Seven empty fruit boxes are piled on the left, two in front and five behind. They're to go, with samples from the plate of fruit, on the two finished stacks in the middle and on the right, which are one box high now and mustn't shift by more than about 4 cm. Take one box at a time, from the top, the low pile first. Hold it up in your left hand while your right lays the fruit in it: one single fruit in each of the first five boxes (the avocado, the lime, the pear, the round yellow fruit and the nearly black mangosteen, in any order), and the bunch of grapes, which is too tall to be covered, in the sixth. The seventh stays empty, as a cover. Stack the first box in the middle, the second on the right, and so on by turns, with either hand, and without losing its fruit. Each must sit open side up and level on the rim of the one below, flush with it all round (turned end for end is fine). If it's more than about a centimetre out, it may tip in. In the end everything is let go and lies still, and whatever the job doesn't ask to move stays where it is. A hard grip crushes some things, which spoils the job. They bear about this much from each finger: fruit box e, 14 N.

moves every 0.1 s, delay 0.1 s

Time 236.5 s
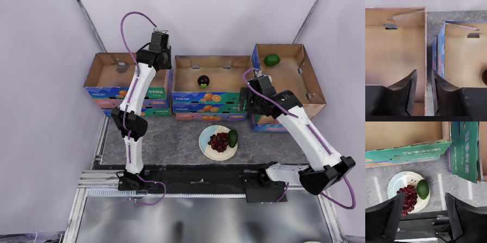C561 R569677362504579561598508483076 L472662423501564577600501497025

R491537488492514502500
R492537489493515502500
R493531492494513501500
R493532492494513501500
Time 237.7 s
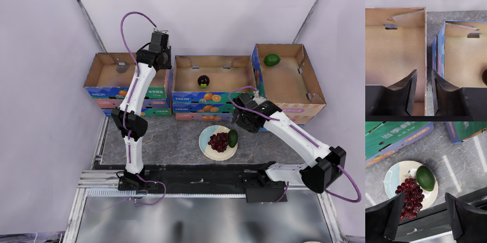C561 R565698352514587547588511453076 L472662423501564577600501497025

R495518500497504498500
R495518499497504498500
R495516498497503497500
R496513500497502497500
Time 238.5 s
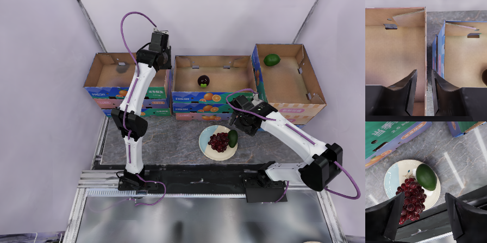C561 R564702351515589544584512448076 L472662423501564577600501497025

R499508500498500497500
R500505500
hold
hold
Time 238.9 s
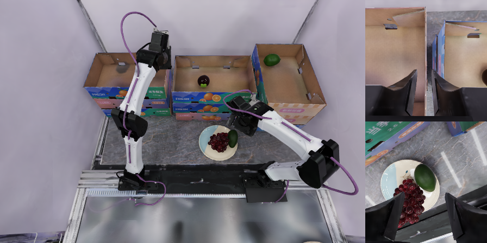C561 R564704351518589542585508447076 L472662423501564577600501497025

hold
hold
R495514495499498501500 L499509503498500500500
R491527491499498501500 L498518507496500500500
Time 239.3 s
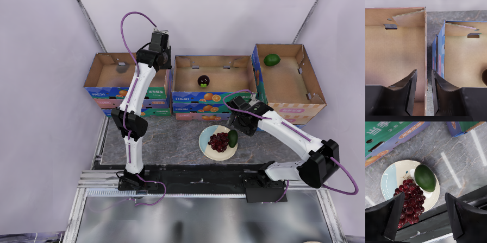C561 R564705351518589542585508447076 L472662423501564577600501497025

R489533488498497502500 L499523508495500500500
R487535491499498503500 L499529510494500500500
R485535496501499505500 L500537511493501500500
R485533498501499506500 L501538511493501500500
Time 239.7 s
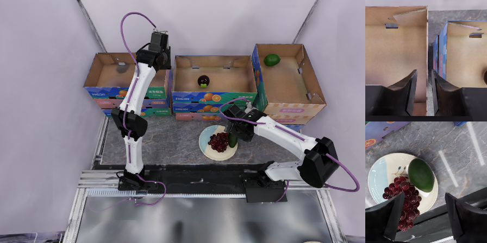C561 R562715347518590540586505450076 L471664423500565576600502498025

R492532506501499505500 L503537511496501499500
R497529515502500506500 L504532512
R501530518501500505500 L504529511
R505531517499499504500 L503516510504501497500
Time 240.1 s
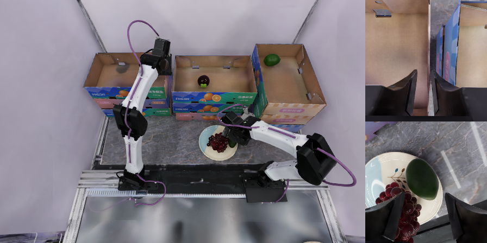C561 R561726348517590541586507449076 L471678423498572569600504498025

R500519515500497504500 L504498510507501495500
R497509512500497504500 L503500509505501496500
R495502507500496504500 L502501508503501497500
R495500504500497504500 L502501508503501497500
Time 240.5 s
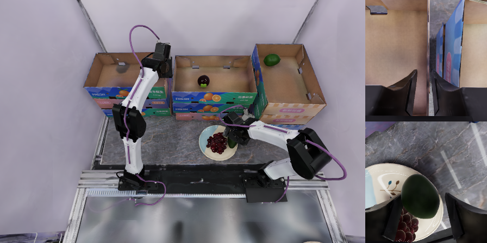C561 R563733351517590541586507449076 L471679424499571571600503498025

R497500502499498503500 L502501508502501498500
R498500501499498503500 L502501508502501498500
R498500500498498503460 L502502507502501498481
R498500500498498502460 L502502507502501497481
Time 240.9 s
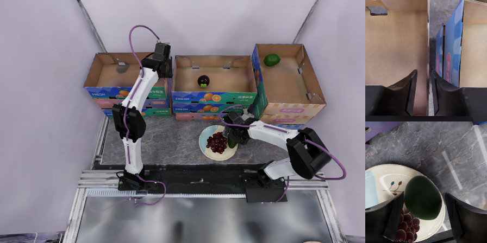C561 R563733352515590542586509450070 L471679424500570571600503498022

R498500499499499501460 L501501506501501498488
R499500499499499501460 L499499504
R498497498500500500460 L499491504500500502500
R498495497500500500460 L499482504
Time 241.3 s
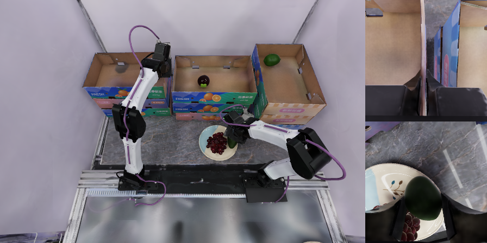C561 R562733352513590541587510451059 L472679425501569572600501497004

R494482491 L499475504501500504500
R490469485 L498472501501500505500
R488456483 L497480497499500506500
R488448486 L497489496498500506500
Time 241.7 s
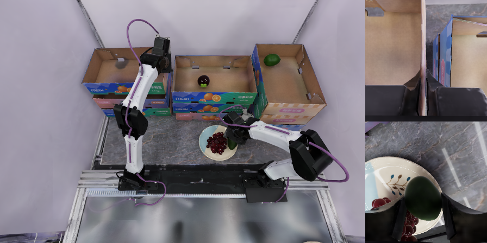C561 R560730349512591540588509453059 L472672427502568574600500497004

R495456489501504499490 L496499495497500507500
R501457491500504498490 L495503495497500507500
R505457494500504497490 L496501497499500506500
R506455496500503497490 L496497499501500505500
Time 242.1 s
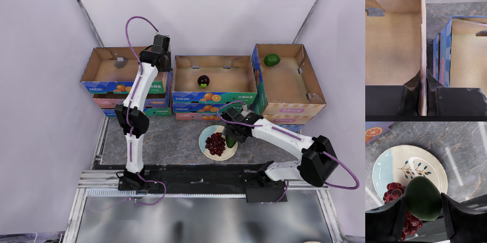C561 R557717347510591540587511453059 L472671426501569572600501497004

R505461497501503497490 L496496500501500505500
R506467496501503497490 L497496500501500505500
R507473495500502497490 L498496500501500504500
R506474496501502497490 L500497500
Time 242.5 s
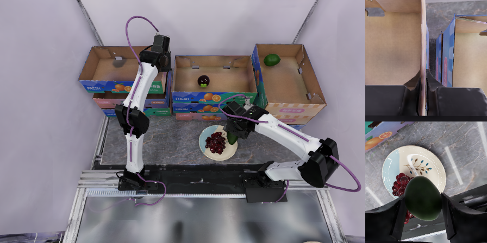C561 R557707347511591540587511452059 L471671426499569572600505498004

R504476498502502498490
R504479499502502498490 L502501500
R503481499502502498490
R503482499502502498490
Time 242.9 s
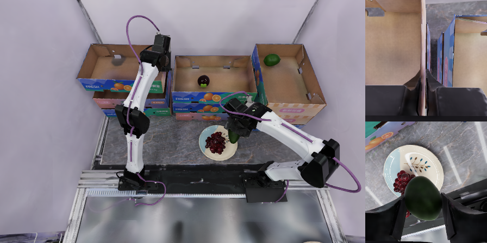C561 R557702346511591539587510452059 L471670426497569572600507497004

R502482500502502498490
R502483500502502498490
R502485500502502498490
R502489500502502498490
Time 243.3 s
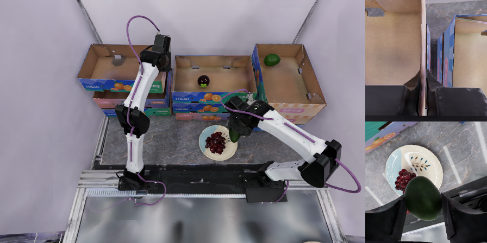C561 R558698346511591539587510452059 L471671426497569572600507497004

R502493500502502498490
R501494501502502498490
R501494502502502499490
R501493502502502499490
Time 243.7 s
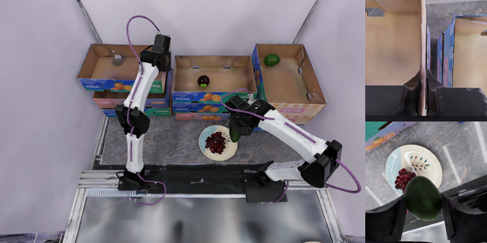C561 R558697346511591539587510452059 L471671426497569572600507497004

R501494502503502499490
R501496502502502499490
R501498501
R502499501
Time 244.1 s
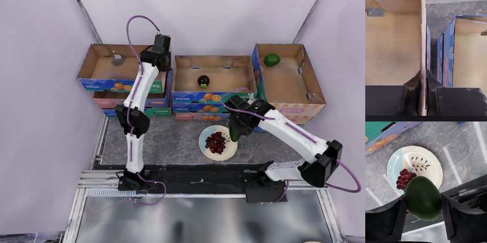C561 R558696346512591540587510451059 L471671426497569572600507497004

hold
hold
hold
hold
R497496497501495500505 L502493486500500499500
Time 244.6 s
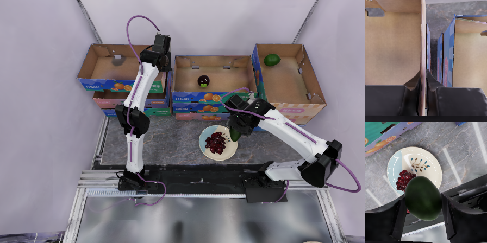C561 R558696346513590541586510450059 L471671426497569572600507497004

R495491495502491499500 L504487473500501498500
R495491495502491499500 L504487472
R494487493503488499500 L503471467502501498500
R495484492503486499500 L501457466504501497500
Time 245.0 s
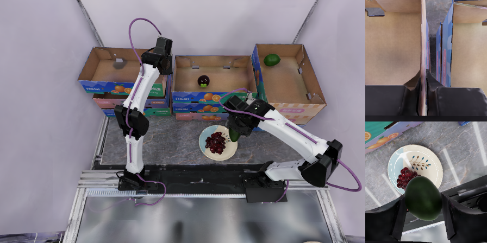C561 R556695345512590542588510454060 L472672421498571570600507496004

R496486492503488499500 L498464470503500498500
R495485492503487499500 L498465464502501499500
R495486491503486499500 L498465460502501499500
R495485491503484499500 L499464457501502499500
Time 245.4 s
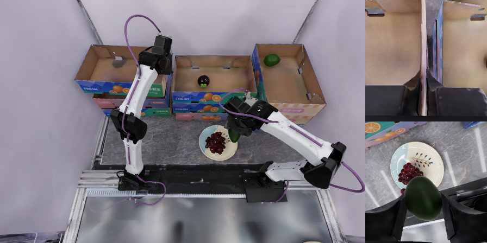C561 R555691343507589545593511464060 L474664415501570571600506494004

R494483490504483499500 L499464451501503499500
R494481490504482499500 L499467449501504500500
R492482489504482499500 L500471450500505500500
R492482489503482498500 L502478448500506501500
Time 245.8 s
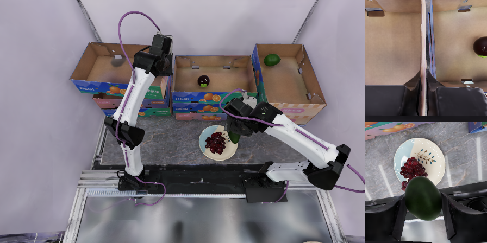C561 R552686341501587549597512478060 L476654403505568573599504489004

R493482489503481498500 L503486448498507501500
R494483490503482498500 L503493451497507502500
R494484489504482499500 L505495452498508502500
R493484488503482499500 L507497452498509501500
